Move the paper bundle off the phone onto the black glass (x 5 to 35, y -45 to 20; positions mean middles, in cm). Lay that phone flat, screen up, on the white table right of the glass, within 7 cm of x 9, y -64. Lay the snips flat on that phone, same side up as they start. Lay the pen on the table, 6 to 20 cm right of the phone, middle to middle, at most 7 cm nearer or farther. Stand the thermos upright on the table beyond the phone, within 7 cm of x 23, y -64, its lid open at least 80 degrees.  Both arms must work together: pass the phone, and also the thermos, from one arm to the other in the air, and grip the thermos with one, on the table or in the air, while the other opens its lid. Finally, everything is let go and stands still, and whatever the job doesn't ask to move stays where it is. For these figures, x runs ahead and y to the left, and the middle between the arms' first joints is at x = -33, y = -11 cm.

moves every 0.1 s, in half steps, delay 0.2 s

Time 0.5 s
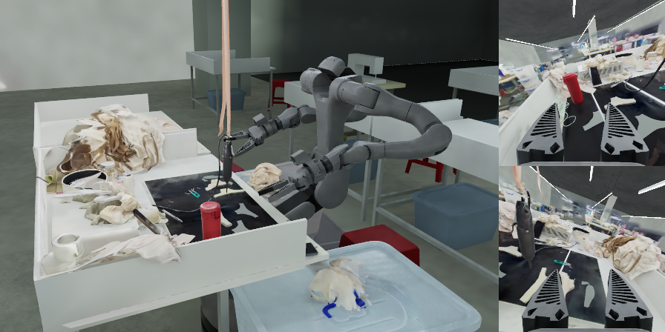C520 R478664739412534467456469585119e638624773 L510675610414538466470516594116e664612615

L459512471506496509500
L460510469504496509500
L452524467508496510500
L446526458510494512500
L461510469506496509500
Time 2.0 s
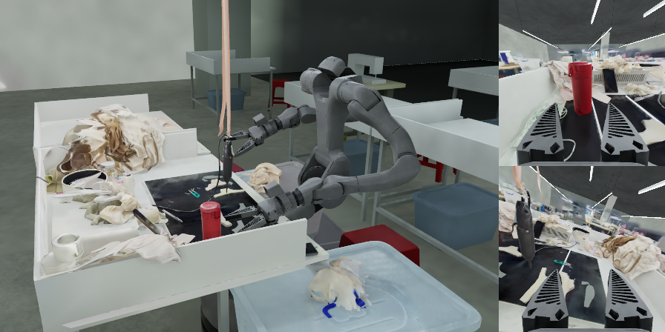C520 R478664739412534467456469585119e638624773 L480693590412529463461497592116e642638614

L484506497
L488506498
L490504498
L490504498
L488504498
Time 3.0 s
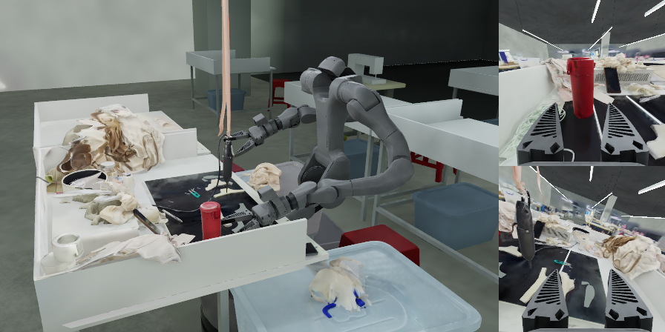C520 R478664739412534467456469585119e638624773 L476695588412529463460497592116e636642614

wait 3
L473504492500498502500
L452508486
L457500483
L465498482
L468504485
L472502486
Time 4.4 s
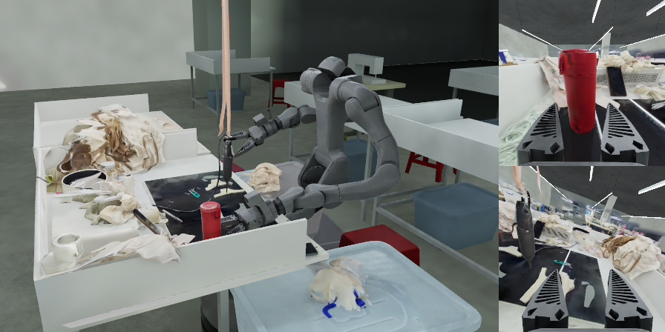C520 R478664739412534467456469585119e638624773 L463698584412528462460497592116e625646613

L491502496
L491502496
L491500496
L491500496
L495502497
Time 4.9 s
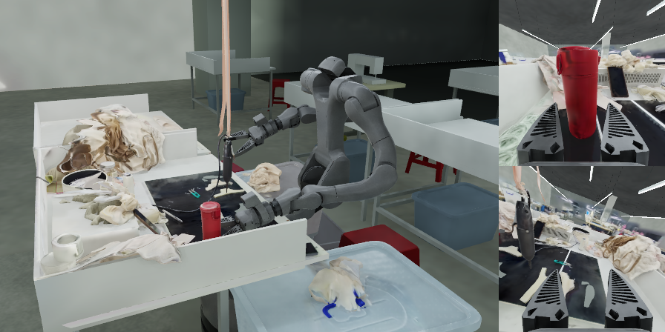C520 R478664739412534467456469585119e638624773 L460699583412528462460497592116e623647613

L496500497500498500460
L498498500500498500460
L500498498500500500460
L500498500500500500460
L500498498500500500460
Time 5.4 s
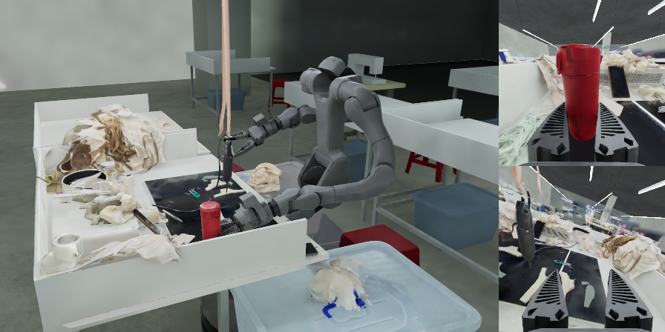C520 R478664739412534467456469585119e638624773 L460699583412528462460497591074e622647613

L500498498500500500460
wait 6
R509498488498490500500 L513472507
R519498475496480501500 L523446515500502500490
R524500474496478501500 L526442520500504500490
R524502474498480502500 L532468542500512500490
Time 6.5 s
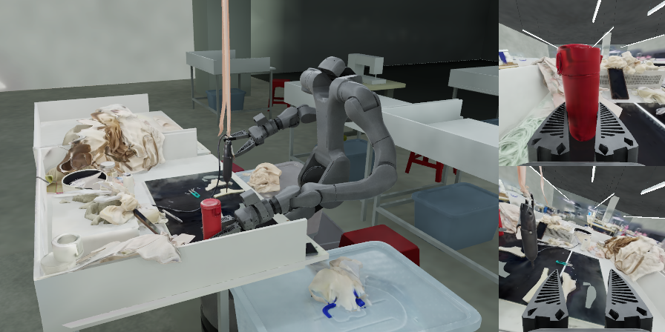C520 R480663737414533461451471582119e638624775 L461693583412528462460497592074e625645612

R524500472498478502500 L536488561500520500490
R524500472496478501500 L538498569500522498490
R522498474496478501500 L537498565500522498490
R522498474496478501500 L537498569500524500490
R520496474498478502500 L538500569500524500490
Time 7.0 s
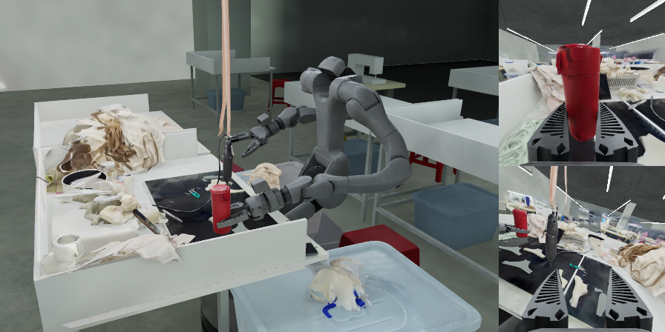C520 R486663731423531444436473572119e637625780 L469687597407528476474497597074e635638610

R512496482498486502500 L527502547500514500490
R512496482498486502500 L525502546500514500490
R517496477496482501500 L531496558500520500490
R520494474495480503500 L537496567498524500490
R512496482498486502500 L527500547500516500490
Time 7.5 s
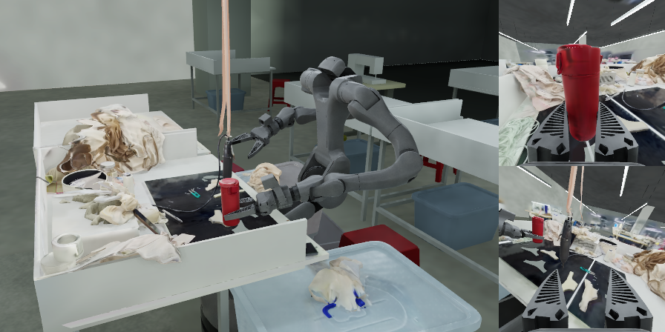C520 R492663725433529431425475562119e634627786 L476686612404528492491496600074e643631608

R512496484498486502500 L525500546500516500490
R517496479498482502500 L531494558500520500490
R519496475497478504500 L537496569500522500490
R512496482498486502500 L525500546500514500490
R512496484498486502500 L525498544500516500490
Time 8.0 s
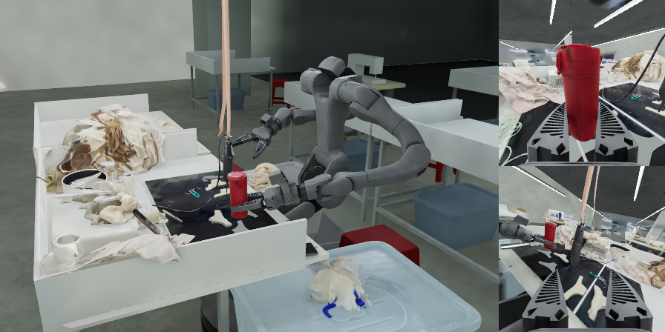C520 R497662720445527421417476550119e629631791 L484686627405528509508496600074e647624607

R519496477496482501500 L531492558498520502490
R519496475495480503500 L537496569500524502490
R512494484497486504500 L525498546500516500490
R510494484498486502500 L524500542498516500490
R517494477496480501500 L530498560500522500490
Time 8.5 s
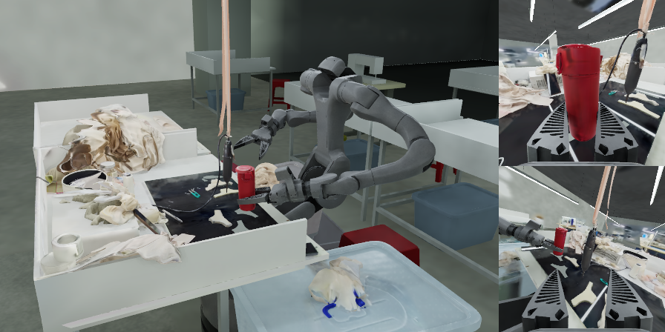C520 R501662715456524414411477539119e623635796 L490685639407528523523496597074e649619605

R519496475495478503500 L535496569500524500490
R509496488497488504500 L520498539500514502490
R512494484498486502500 L518498543500516502490
R522494474496478501500 L524500560500524500490
R520494472495478503500 L525496565500526500490
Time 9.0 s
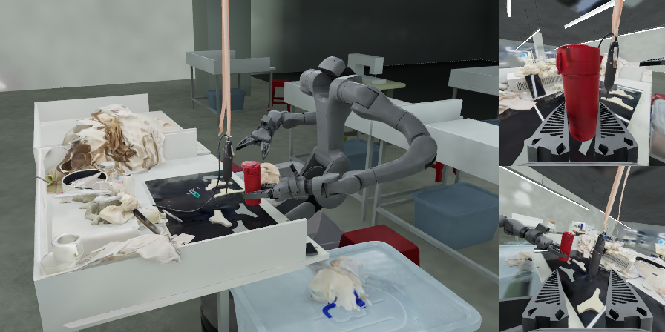C520 R506661711469521407406478526119e616639800 L496684653412528538539496592074e648616603

R521494470495478503500 L523498564500526502490
R525494470495476503500 L522498568500528502490
R520494474495478503500e447504538 L517496557498526502490
R520494474495478503500e443500545 L515494556498526502490
R524498472496476501500 L518496561500526502490
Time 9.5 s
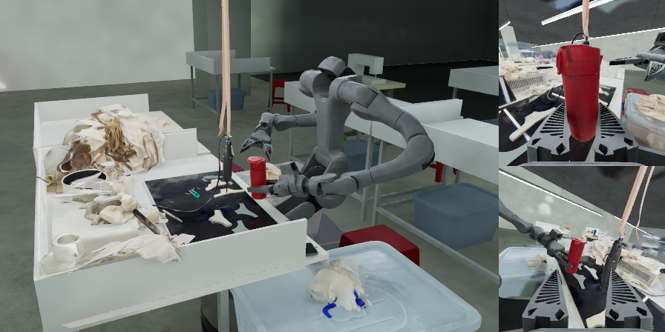C520 R512660705488517402403477508119e605643805 L503684671424528558560496580074e643615600

R522496474496478501500 L515496554500524502490
R509496486498488502500e462496527 L506496528500514502490
R507494487498490502500e465488531 L504498521498512502490
R515500487498488502500 L508502528500514500490
R511498488498490502500 L507500526500512502490
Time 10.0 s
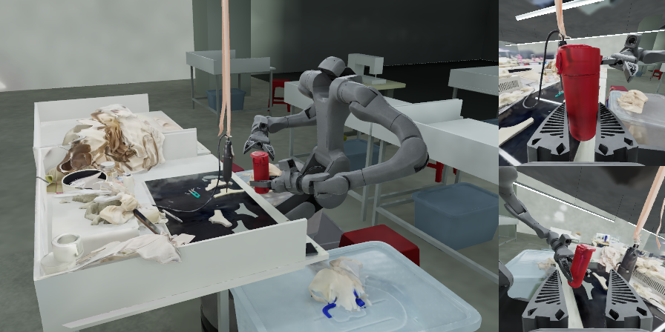C520 R517660700502514401403477494119e594643812 L507684683435528571573496568074e637616597

R508496489498492502500e471492520 L502498519498510502490
R508496491498492502500e470486526 L503500517498508502490
R508500493500492502500 L503500515500506500490
R505500495 L505500513500506500490
R505496495498496500500 L504500511
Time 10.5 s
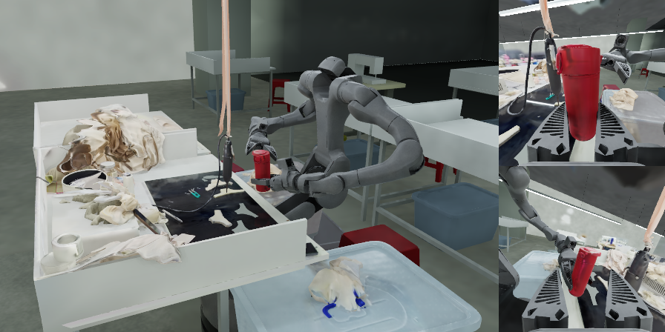C520 R519660698510513401404476487119e588642816 L509684689441528576578497562074e634618596

R505498495e482488517 L502500511500504500490
R503498495500496500500e479486520 L504500511500506500490
R507502495500494500500 L502500509
R505500497 L501502504
hold
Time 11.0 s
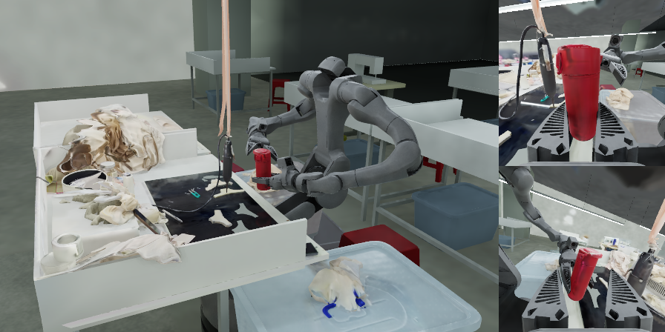C520 R520660697513513402404476485119e585640819 L510684692444528578581497559074e632618596

Re496492507
Re496492507
hold
hold
hold
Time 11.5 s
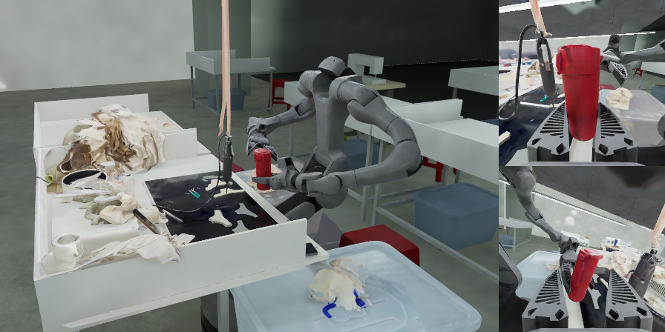C520 R520659697513512402404475484119e584640819 L510684692444528578581497559074e632619596

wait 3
R516502481
R533506462
R532504464
R520500474
R510496484
R504494491
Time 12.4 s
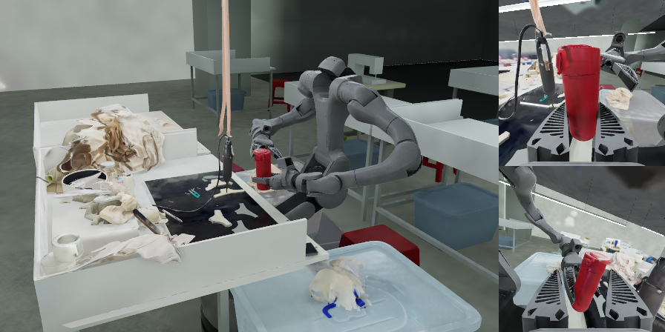C520 R525659691513511402404475484119e585640819 L510684692444528578581497559074e632619596

R501486496
R498480498
R498474498
R498472498
R499470496
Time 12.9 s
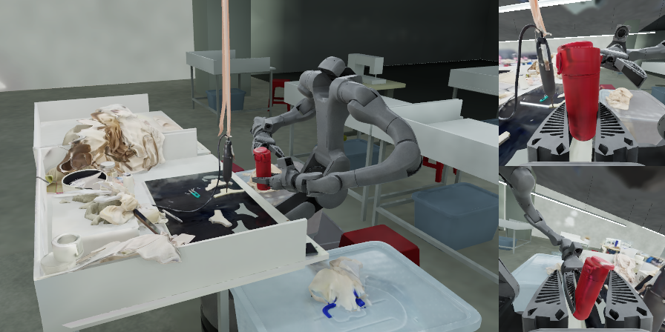C520 R526655689513512402404476484119e585639820 L510684692444528578581497559074e632619596

R500470492
R503476484
R504482480
R497488475
R492494468
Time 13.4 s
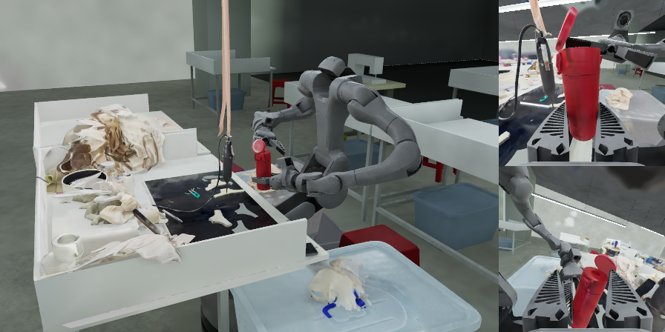C520 R527648686513512402404476484119e583639821 L510684692444528578581497559074e632619596

R490498471
R488498477
R478506497
R468514514
R470522516502502492500
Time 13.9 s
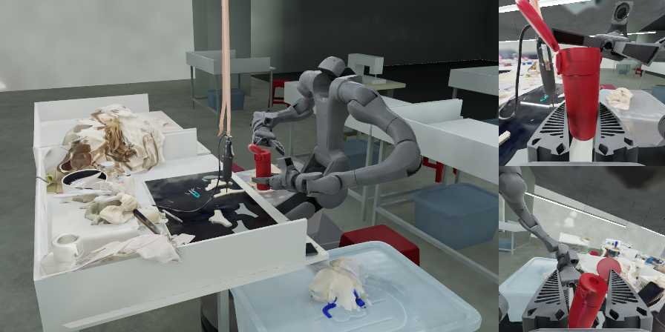C520 R525648681514511402404476484119e579641820 L510684692444528578581497559074e632619596

R477524512502504482500
R490538500503504474500
R497544493506504473500
R497528493504502482500
R497522493502502492500e502512488
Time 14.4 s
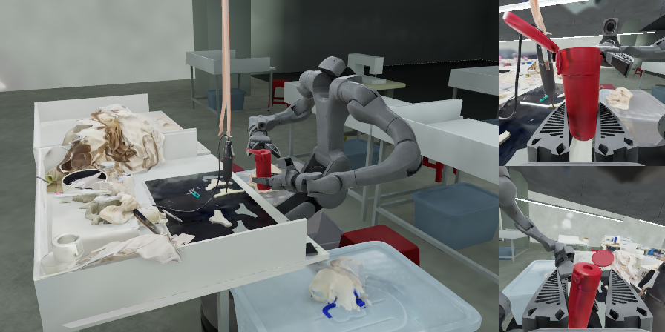C520 R521655682513511401401492486119e577642818 L510684692444528578581497559074e632619596

R498524491501502496500e503514486
R498524491503500496500
R495518495503500496500
R495516495
R497514495500502498500
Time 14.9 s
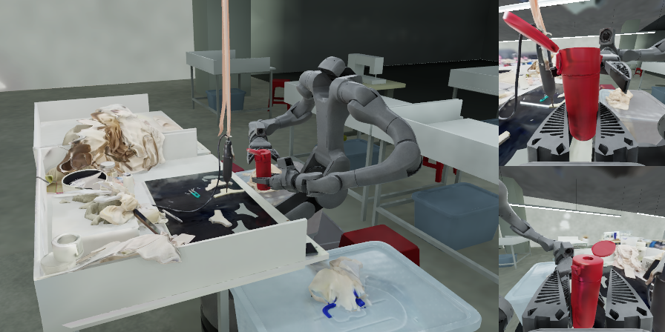C520 R521659680513511401401498487119e577644817 L510684692444528578581497559074e632619596

R495512497
R496510497500500498500
R497510495
R497508495
R496504497502500500460
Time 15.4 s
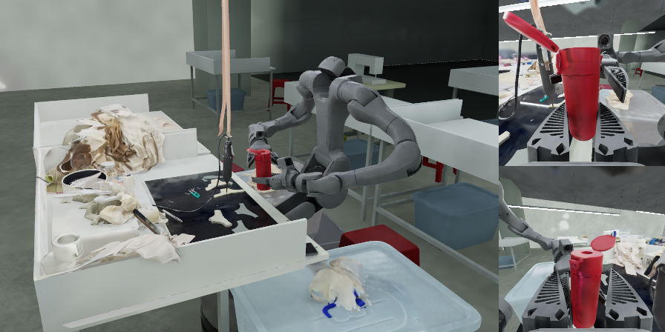C520 R521662679513511401401501487119e577645816 L510684692444528578581497559074e632619596

R498500500502500500460
R498500500502500500460
R502500500500500500460
R502500500500500500460
R502500500500500500460
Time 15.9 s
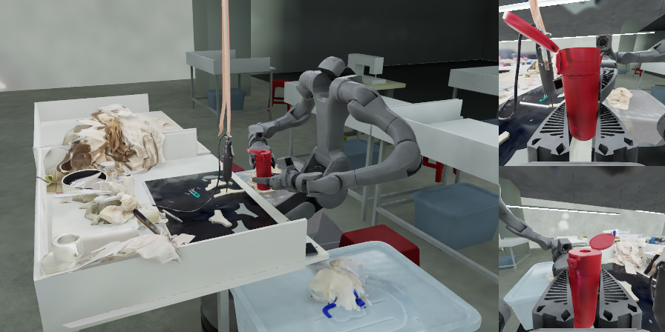C520 R521663679512511401401501488076e577645815 L510684692445528578581497559074e632619596

hold
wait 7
L496500499500500500540
L496500499500500500540
L498500500500500500540
L500502500500500500517
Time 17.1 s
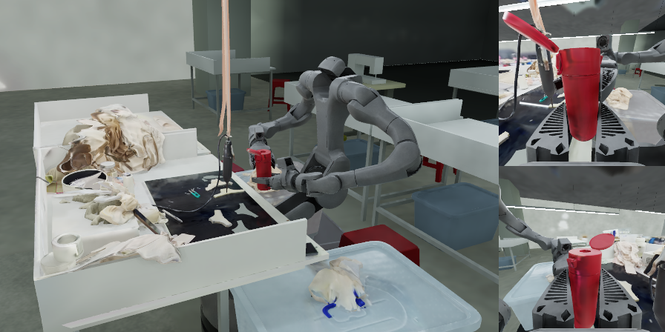C520 R521663679512511401401502488076e577645815 L510684692445528578581497558103e632619596

L500502500500500500509
L500504498500500500505
hold
hold
hold
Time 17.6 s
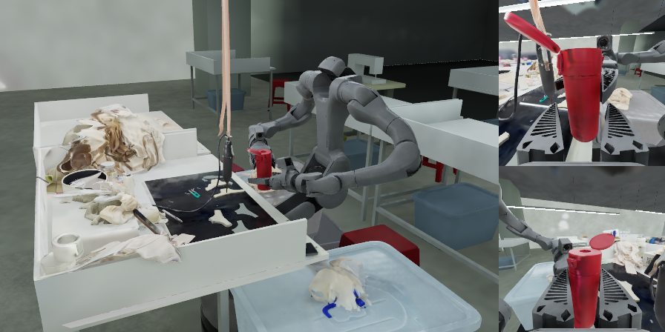C520 R521663679512511401401501488076e578644816 L510684692445528578581497558116e633618596

R488500528502504500490 L514494481
R478500557502508500490 L527488461
R480500567498508500490 L539492453
R489502543498506498490 L532500472
R487502542498508498490 L530502476501498494500
R479496559498510500490 L528494463e537482510
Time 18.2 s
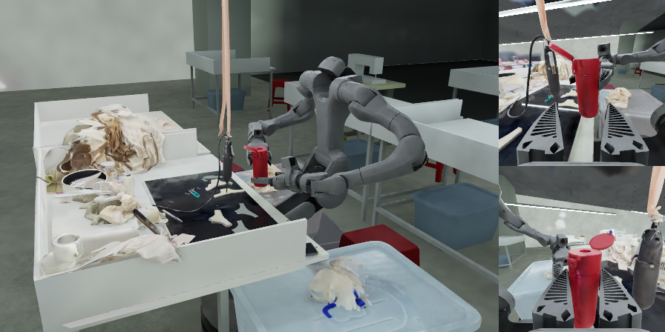C520 R517663690507512401400501493076e582641818 L515681684444528578581498558116e636612596

R477500569498510500490 L535496458501498496500e544484515
R489502543498506498490 L522500472
R485500544498508498490 L518502475501492494460
R475496558498510500490 L512498464499488494460
R471500568500512500490 L518502465500486492460
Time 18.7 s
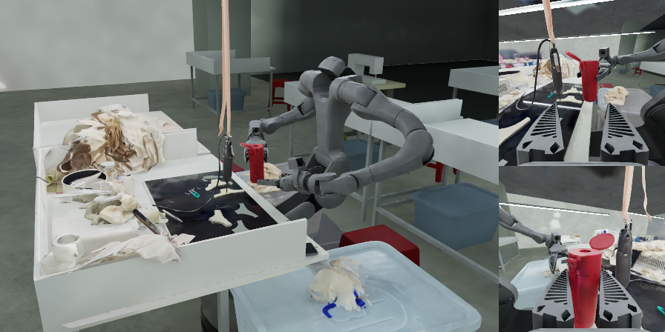C520 R512663703500512401400501500076e588638820 L519679675442529576580498561100e643608597

R483500541500508500490 L513504478499490494477
R478500538498510500490 L508506479500488492486
R465498552498514500490 L503506468498482491500
R456500562498516500490 L505508464498478491500
R476500538498510500490 L506508479499486494500
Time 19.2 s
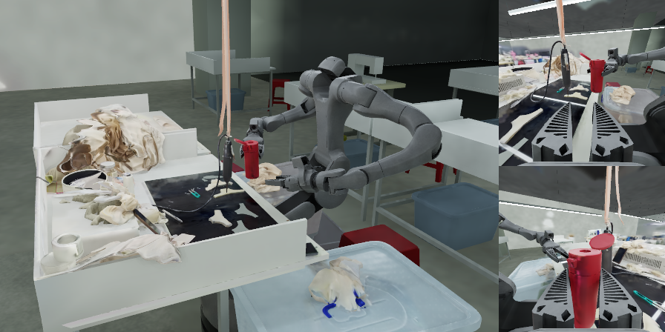C520 R505663716491512401400500510076e593636820 L521678666436533569572496569052e651603601

R469498532498512500490 L506508479498488491500
R454498543498518500490e509490504 L503504468496482491500
R442500551498522500490e509492504 L505506466498480491500
R467502532500514500490 L506508479499488494500
R463498531500514502490 L503506476497486493500e533506529
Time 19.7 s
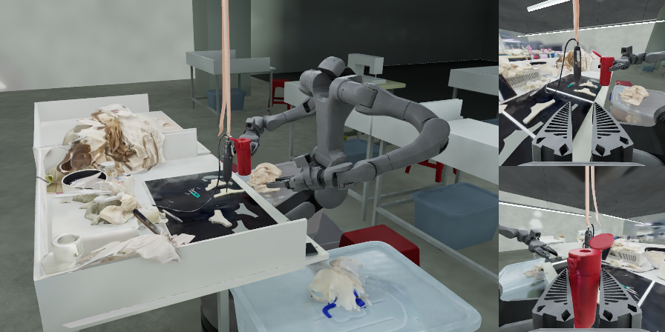C520 R495664726478512403403501523076e595635820 L521679658428539558561494579052e660600606

R449498540500520502490 L501504465495482493500e541508539
R437500548498524502490 L498502459495478493500
R460500533498514500490 L499504473497486493500
R458498534498516500490 L505506477497486493500
R444498541500520500490 L503502468497482493500e531508537
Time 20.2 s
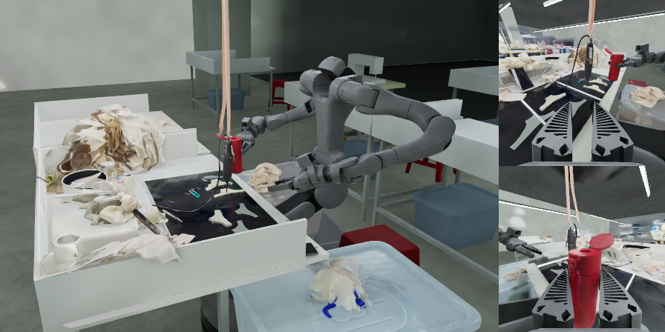C520 R484665734464512407407501536076e597635819 L522679651424544547550494586052e667600613

R437500548500524500490 L505504464498480491500e534514544
R457498532498516502490 L500500471497486495500
R458500532498514502490 L500500471497486495500
R446500542498520500490 L499502465495482493500
R439498548498524500490 L504504464496480491500e521514535
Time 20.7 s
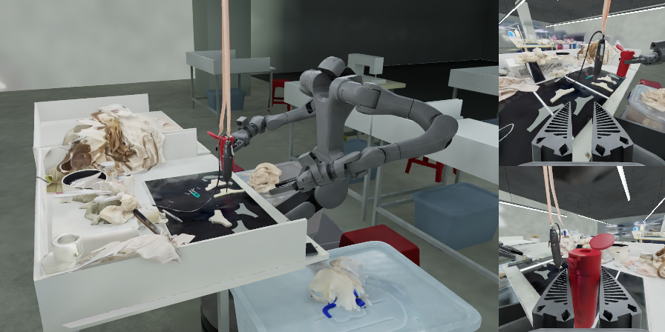C520 R472666743451512414413500550076e597637818 L522680643420549535538494592052e673601620

R458498532498514500490 L505504478499488494500e517522534
R458498532500514502490 L500500471497486495500
R444498541500520502490 L499500465495482493500
R437500548500524500490 L502500462495480493500
R458500532500514500490 L503502476499488496500e508516522
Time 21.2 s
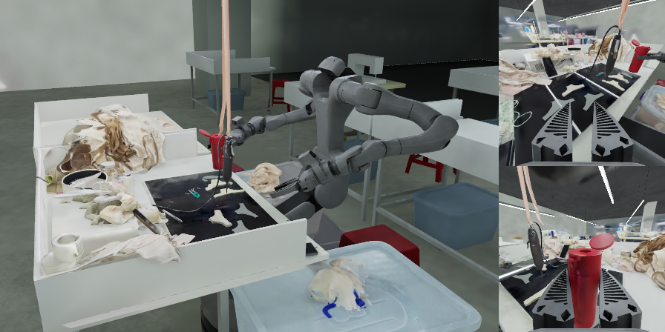C520 R459666752437511423423501563076e596639816 L522680635419555522523496597052e676603625

R459500528500514502490e489520483 L503504474499488494500e504520519
R443502539500518502490e484524480 L500504461496482491500
R434502543498520500490 L499502457496480491500
R458502526498512500490 L499502475497488495500
R457504520500512500490 L498504469497490495500
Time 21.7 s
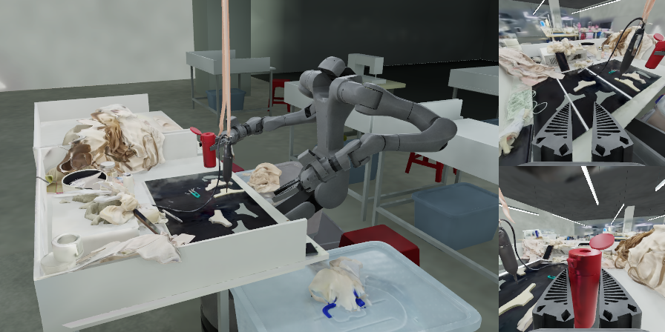C520 R446667762426512434434501575076e594643813 L523681626421560509509497600052e677606628

R441508526500516500490 L497510454498486491500
R433508529500516502490 L495510446496484489500
R455504517500510502490 L497504467495490493500
R454502517500510500490 L495504464495490493500
R440508522500512500490 L494512450496488491500
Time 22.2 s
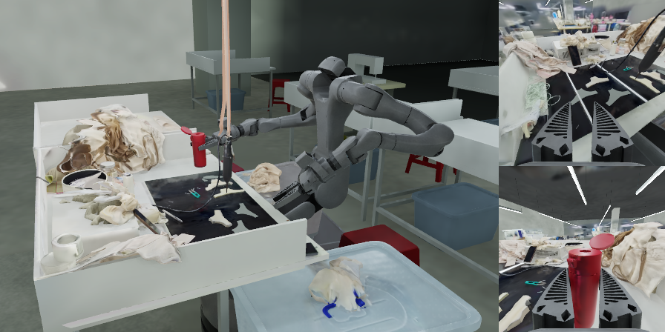C520 R434668768419511443442501582076e587647811 L523683616424565499498500600052e673611625

R430510524500514500490 L493512437494486489500e466518460
R452504514500510502490 L495506458497490493500e476504468
R452502514500508502490 L495508458495492493500
R439506520500512502490 L495514446496488489500
R427504526500514502490 L492514439494486489500
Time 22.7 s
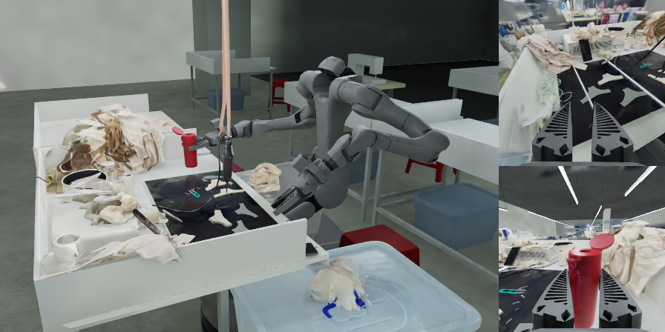C520 R421671773414512451451501587076e579650808 L523686605430570490488502599052e667614619

R450502514500508500490 L494506460495490493500e473488464
R450504516500510500490 L493506456498490491500e471472455
R443512519500512500490e457518472 L496514442496486489500
R443510519500512502490 L495512438494486489500
R461502510498508502490 L495506464495492493500e474466466
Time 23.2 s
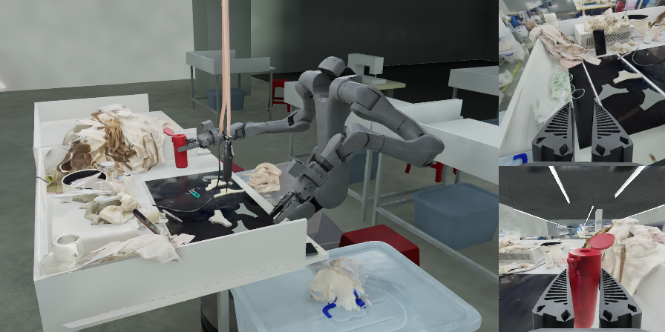C520 R406674778409512460460500592076e570653805 L523689592438576480477507597052e659614610

R481506502 L494502468497494495500e480454467
R492512500 L500510471497494493500
R494512499 L500508469497494493500
R495506497 L499506477499494496500
R495504497 L498504479499496496500e483472482
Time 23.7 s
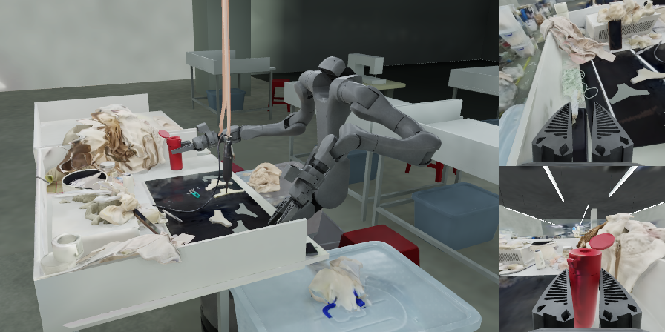C520 R401678780408512463463501593076e565655801 L522691583444579474471510595052e653609603

R495504497 L497502485498496498500e485468483
R495502497 L501504486
R497500495 L502506490499498496500
R497500495 L502504490
R497500495 L500502490498498498500
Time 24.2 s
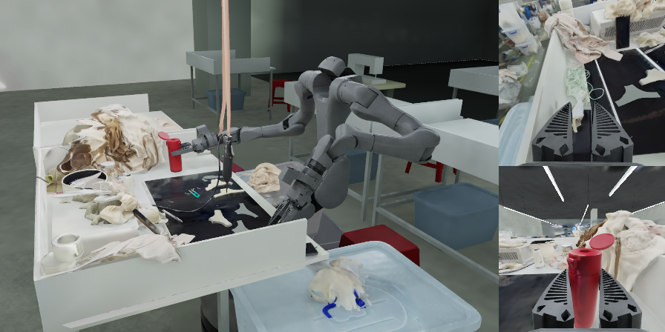C520 R401680780408512463463501593076e564656800 L522692579447580472468512594052e649605600

R496502497 L500502490
R497502495 L499502494500498498500
R497500495 Le495490495
R499500496
hold
